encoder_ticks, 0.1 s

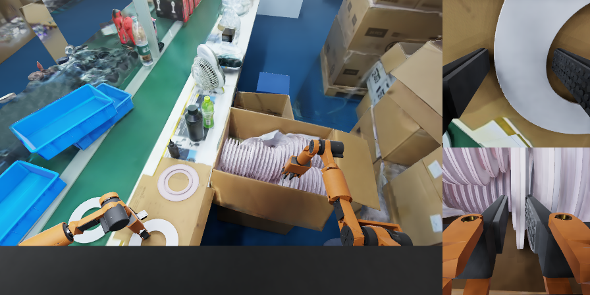R joints 129 -88 -83 -45 -2 74 7, 543 -324 21, 17 -1 -99, -23 -97 -3, 17. L joints -87 -66 144 -105 -12 84 -11, 296 322 14, 0 0 -100, -69 -72 0, 60. Torso joints 148. Base. Camera 59 0 924, 59 0 -81, 0 -100 0
3516,1044,1103,1542,2021,2886,2131,17,1053,1297,3683,857,1911,2999,1919,60,148,0,0,2048

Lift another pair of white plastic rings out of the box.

3518,1044,1102,1552,2021,2878,2132,20,1053,1297,3683,857,1911,2999,1919,62,148,0,0,2048
